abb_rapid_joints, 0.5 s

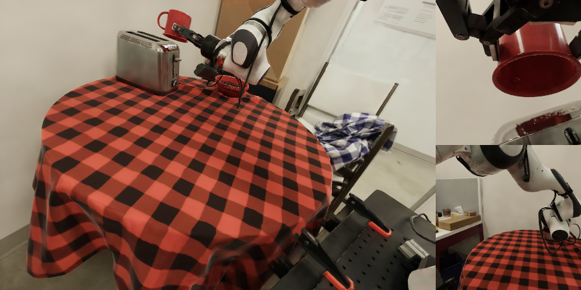R joints -7 57 -2 -76 143 119 -135, 904 -15 241, 90 42 14, 44 -85 -30, 81. Camera 168 407 345, 59 -60 -54, -59 -77 22
MoveAbsJ [-6.8,57.2,-2.4,-76.3,142.8,119.3,-134.8], vmax, fine, tool0;
g_MoveTo 81.1;

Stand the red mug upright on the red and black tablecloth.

MoveAbsJ [-11.4,45.6,2.5,-94.4,142.6,119.1,-114.2], vmax, fine, tool0;
g_MoveTo 40.9;
